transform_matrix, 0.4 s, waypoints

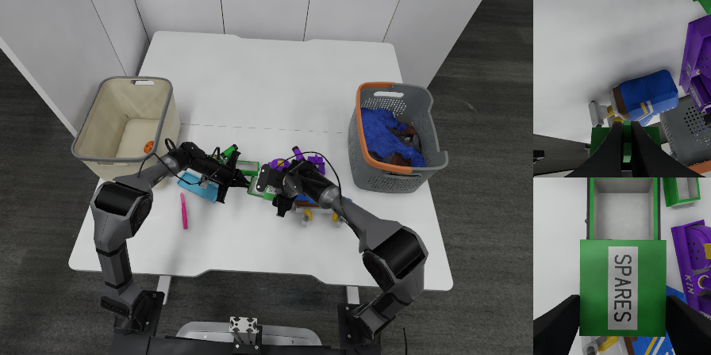R 331 -71 163, 30 16 -94, 94 -23 26, 64. L 369 42 124, 2 -72 -69, 94 -22 26, 5. Camera -98 -29 973, 51 1 -86, 5 -100 2
right matrix: 0.171 0.938 0.301 0.331 0.961 -0.226 0.161 -0.071 0.219 0.262 -0.940 0.163; gripper: 0.064
left matrix: 0.342 0.939 0.024 0.369 0.657 -0.222 -0.720 0.042 -0.672 0.262 -0.693 0.124; gripper: 0.005

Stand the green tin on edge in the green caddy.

right matrix: 0.153 0.935 0.320 0.339 0.949 -0.229 0.216 -0.045 0.275 0.271 -0.922 0.167; gripper: 0.053
left matrix: 0.351 0.936 -0.027 0.356 0.615 -0.253 -0.747 0.030 -0.706 0.246 -0.664 0.132; gripper: 0.000
